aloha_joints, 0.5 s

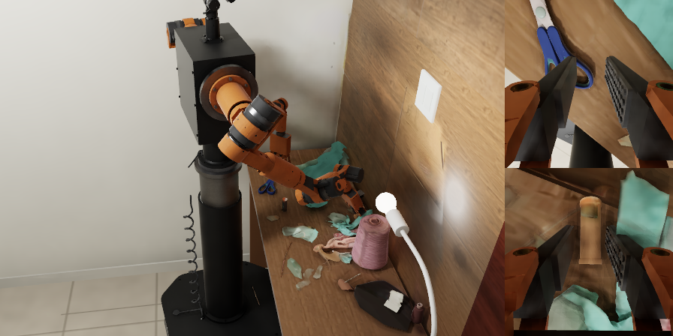R joints 139 -99 -144 -33 26 46 27, 564 -23 20, 46 19 -87, 25 -97 -7, 29. L joints -91 -80 141 -110 -7 103 -90, 319 253 93, 0 0 -100, 61 -80 0, 25. Torso joints 120. Base. Camera -344 -1446 1359, 25 79 -56, 95 -30 0
[-1.585, -1.394, 2.466, -1.922, -0.122, 1.792, -1.579, 0.34, 2.427, -1.721, -2.522, -0.572, 0.449, 0.800, 0.477, 0.40, 0.120, 0.000, 0.000, 0.000]

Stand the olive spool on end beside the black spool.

[-1.585, -1.394, 2.466, -1.922, -0.122, 1.792, -1.579, 0.37, 2.432, -1.727, -2.523, -0.556, 0.454, 0.790, 0.472, 0.39, 0.120, 0.000, 0.000, 0.000]
